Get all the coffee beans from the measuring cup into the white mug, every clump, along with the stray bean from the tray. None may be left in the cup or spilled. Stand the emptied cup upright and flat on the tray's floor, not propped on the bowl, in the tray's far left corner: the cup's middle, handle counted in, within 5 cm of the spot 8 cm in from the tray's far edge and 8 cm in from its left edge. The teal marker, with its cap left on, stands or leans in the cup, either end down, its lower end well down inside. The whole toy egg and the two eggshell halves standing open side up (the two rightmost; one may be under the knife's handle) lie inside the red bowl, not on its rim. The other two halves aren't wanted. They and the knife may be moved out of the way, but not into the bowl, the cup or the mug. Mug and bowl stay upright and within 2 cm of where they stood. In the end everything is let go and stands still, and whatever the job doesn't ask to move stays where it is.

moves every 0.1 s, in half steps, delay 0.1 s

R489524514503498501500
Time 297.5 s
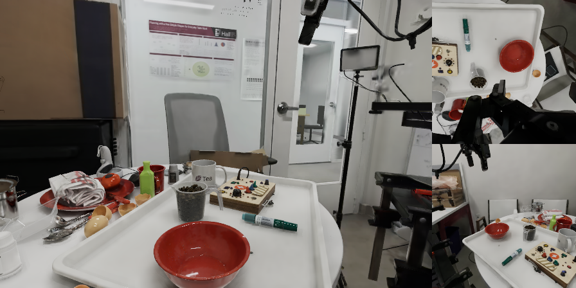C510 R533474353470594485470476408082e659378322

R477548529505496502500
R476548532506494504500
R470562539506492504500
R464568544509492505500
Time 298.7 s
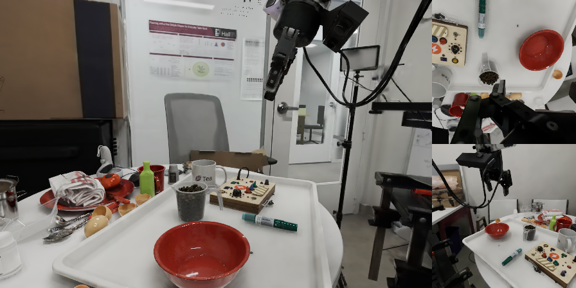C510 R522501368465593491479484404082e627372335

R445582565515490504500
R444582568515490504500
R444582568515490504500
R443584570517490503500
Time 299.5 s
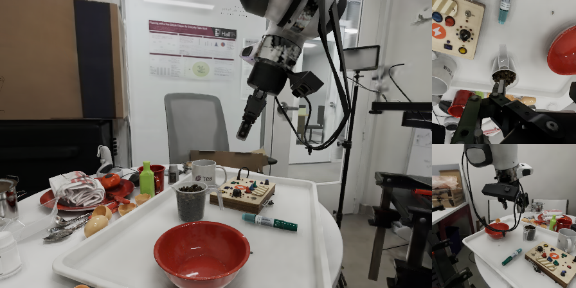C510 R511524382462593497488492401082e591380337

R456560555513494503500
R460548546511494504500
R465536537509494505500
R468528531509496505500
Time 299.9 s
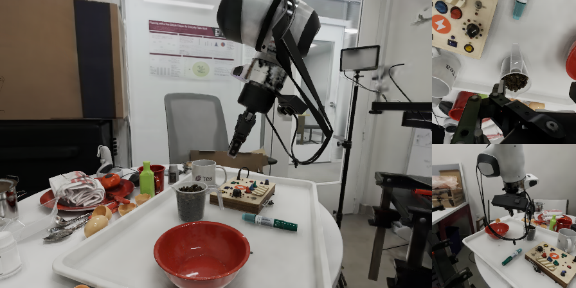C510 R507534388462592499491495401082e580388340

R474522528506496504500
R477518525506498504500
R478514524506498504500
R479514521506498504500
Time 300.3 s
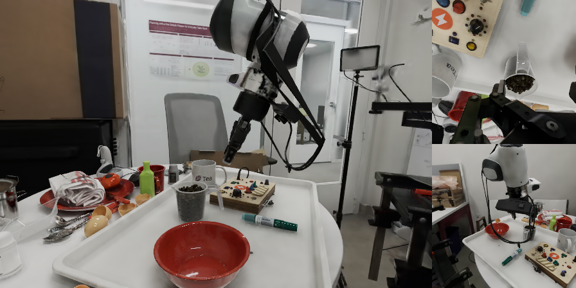C510 R504537391461592500492497400082e575391341

R481514520506498504500
R483510520506498504500
R486506518
R487502515
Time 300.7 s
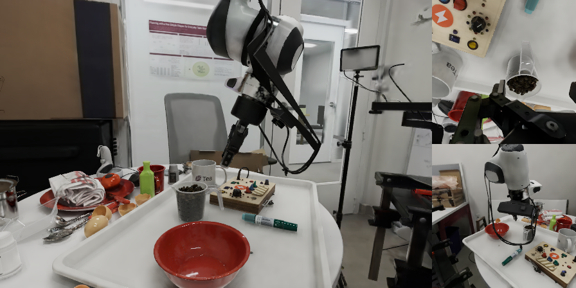C510 R503540392460592501493498400082e573393342

R488498512
R490496512
R490496512
R494496510
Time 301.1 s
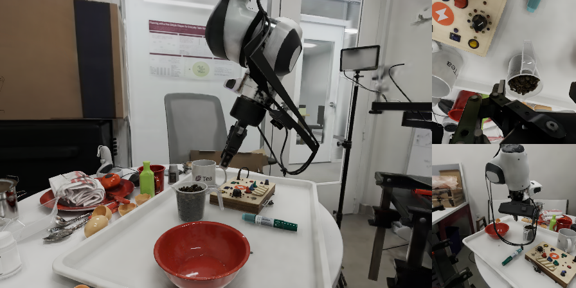C510 R502540393460592502493499400082e573394342

R496498506
hold
hold
hold
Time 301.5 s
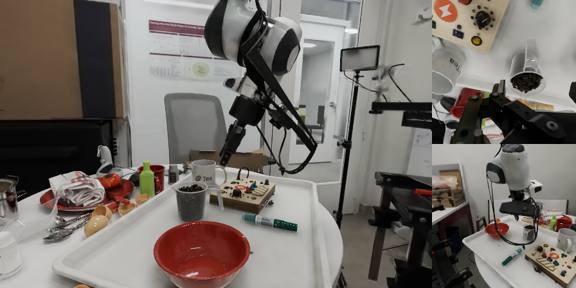C510 R502539394459591503493500400082e573394343

hold
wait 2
R500528500500500504469
R499552498500500509469
R498556501499500507471
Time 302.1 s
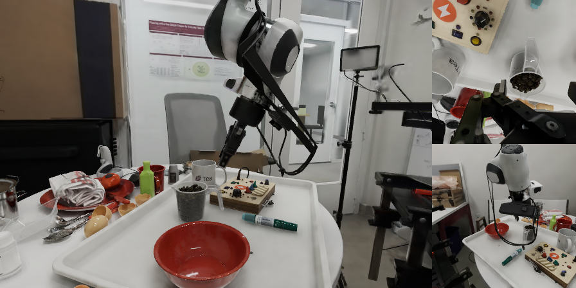C510 R502541393458591503493500400075e572395343

R495562503499498507481
R487556502499498507491
R483548502497496508500
R483540502499496507500
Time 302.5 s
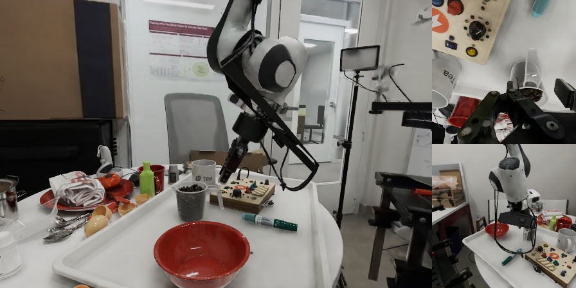C510 R503550393456590504492501400051e567400345

R485524505499498507500
R485518505498498505500
R486514507
R485514505
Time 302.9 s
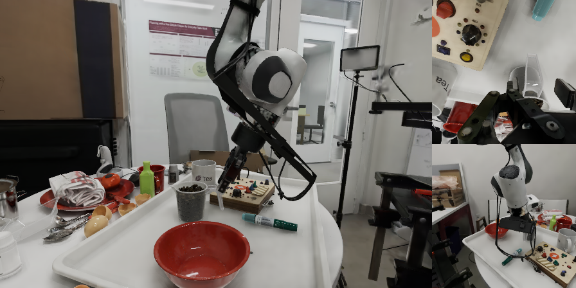C510 R502554393455589504493501400051e564404345

R487514506
R487516506
R487516506
R489512505
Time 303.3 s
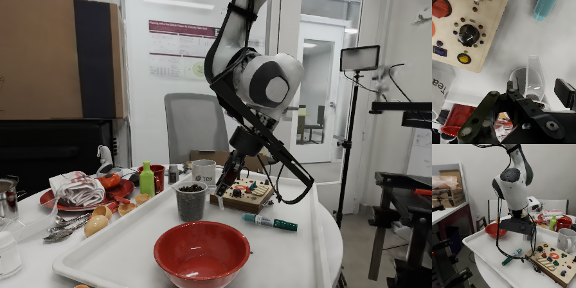C510 R501557393455589504493500400051e563406346

R489506505
R491500504
R491496504
R493496504
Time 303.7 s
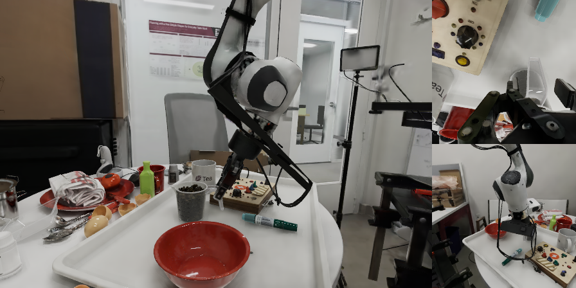C510 R500559393455589504493500400051e562407346

R493496504
R497496504
hold
hold
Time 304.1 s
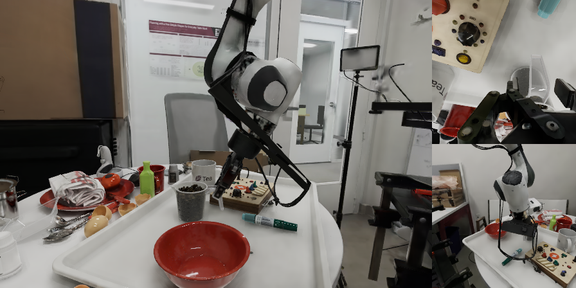C510 R499558394453588503493500400051e562407346

R500500496
R502500495
R502500495
hold
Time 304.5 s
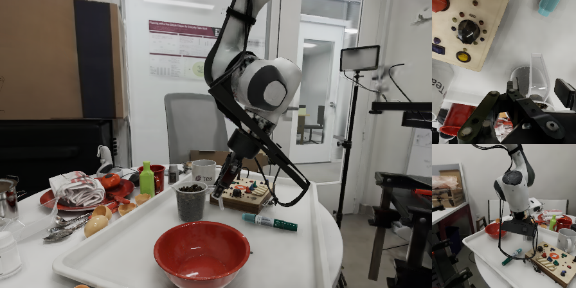C510 R499558394453588503494500400051e562407346

R504500500
R504500500
R504500500
hold
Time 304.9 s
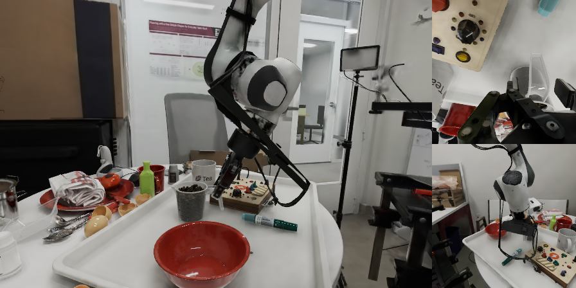C510 R499558394453588503494500400051e561407346

hold
hold
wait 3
R500498500500500500460
R500498500500500500460
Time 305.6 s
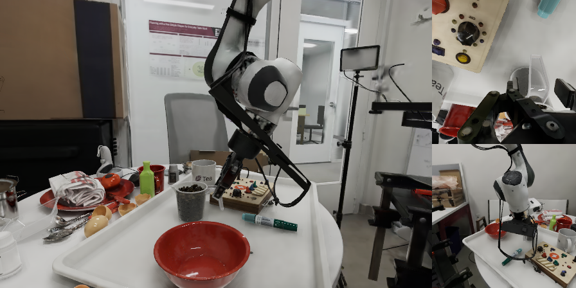C510 R499558394453588503494500400049e561407346

R500498500500500500460
R500498500500500500462
R500498500500500500471
R500498500500500500473
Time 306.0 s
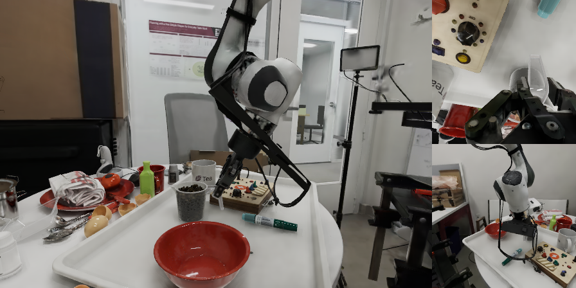C510 R499558394453588503494500400027e562407346

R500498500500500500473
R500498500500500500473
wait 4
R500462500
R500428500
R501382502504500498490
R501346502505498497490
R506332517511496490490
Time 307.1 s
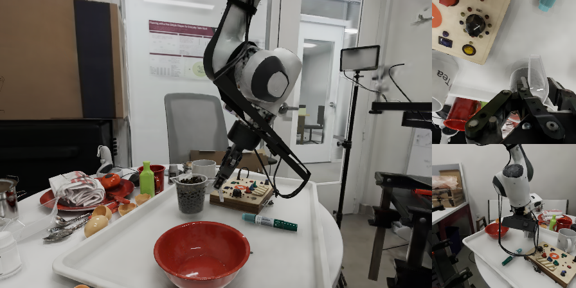C510 R499551395454589503494501400027e565402345

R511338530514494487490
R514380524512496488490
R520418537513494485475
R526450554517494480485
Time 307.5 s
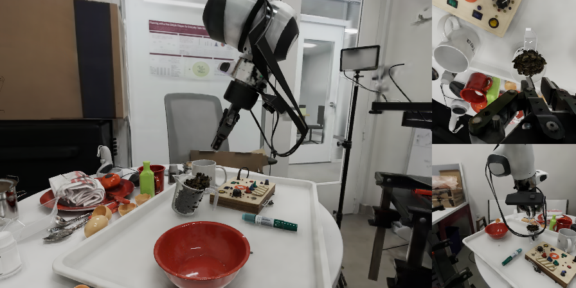C510 R498530400458591507497506400015e576391342

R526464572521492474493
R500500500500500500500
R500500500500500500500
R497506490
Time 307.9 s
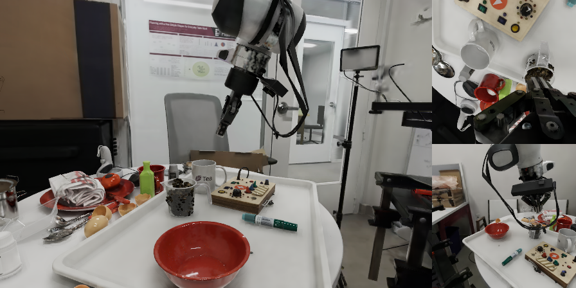C510 R501523407465593512500513401000e580388340

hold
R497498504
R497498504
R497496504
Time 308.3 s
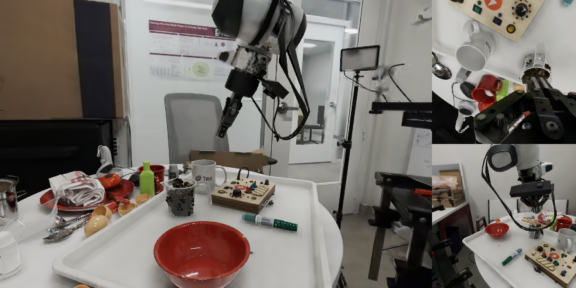C510 R501524406465593512500512401000e580388341

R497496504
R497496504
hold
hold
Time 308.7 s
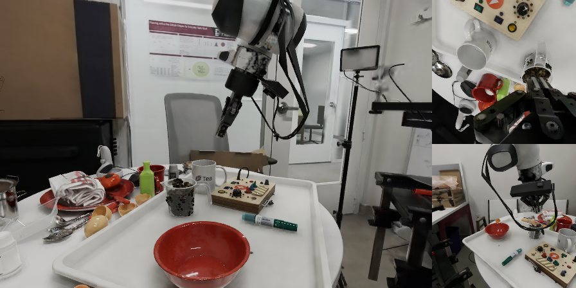C510 R501523407465593512500513401000e580387341

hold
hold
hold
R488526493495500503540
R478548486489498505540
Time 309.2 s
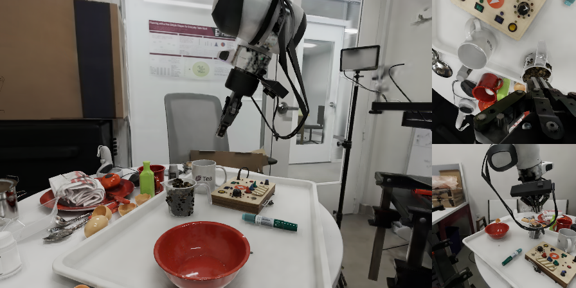C510 R501523407464593512501513401001e580388341

R471560485487498506540
R474554497490500503540
R470554499490500503540
R470550497490498503540
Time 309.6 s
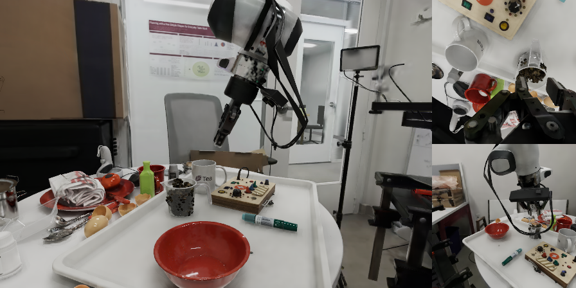C510 R499528404462592508501509400034e578390344

R469548495488498504540
R471544496490498503534
R474540497491500504525
R475536499491500504516
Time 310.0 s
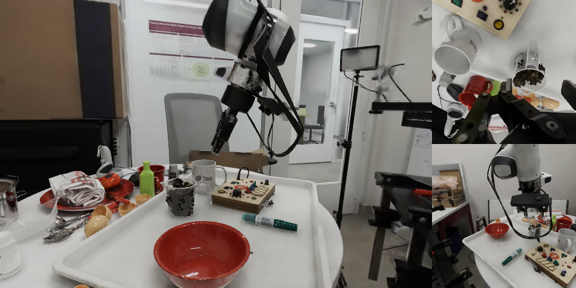C510 R497533403461592505501506400066e575392346

R477534498491498504507
R477534498492498502500
R479532497492498502500
R481528498494500501500
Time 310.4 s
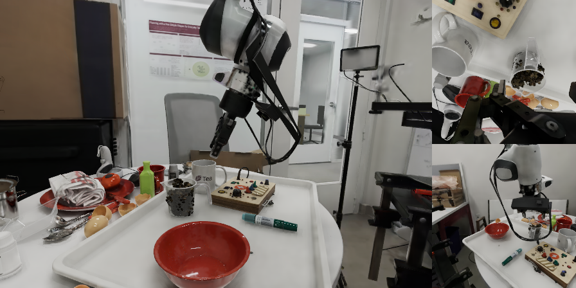C510 R496536402460591503502503400082e574394348

R484524499495500503500
R485520501
R487516500
R487516502
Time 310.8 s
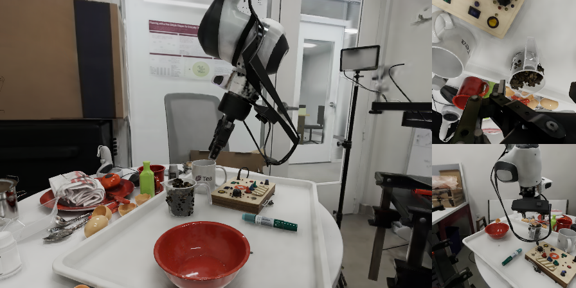C510 R495537402459591502502502400082e572396349

R489516501
R489514501
R494512501
R496506502
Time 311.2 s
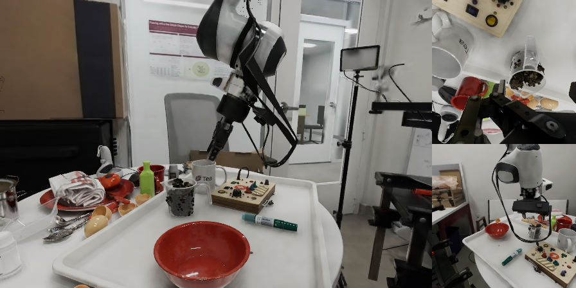C510 R494538402459591500502501400082e572397349

hold
hold
R502496499
R502496499
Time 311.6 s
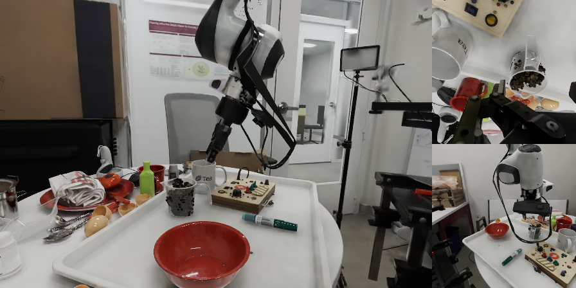C510 R493540402458591500502501400082e571398350

R502496499
R502496499
R502496499
R502496499
R502496499
R502496499
R502496499
R501496497
R501496497
R503498496
R503498496
R503500496
R503500496
R505530497500498504469
R508552498500498509469
